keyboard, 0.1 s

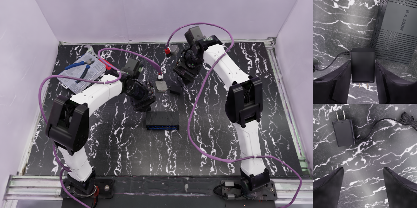R 117 860 632, -35 91 21, 43 -4 90, 61. L -72 878 496, 51 86 9, 21 -3 -98, 34. Camera 959, -2 87 50, 100 3 0

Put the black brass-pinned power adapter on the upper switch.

R> r1 x1 L> d4 r1 s7 e2 x34
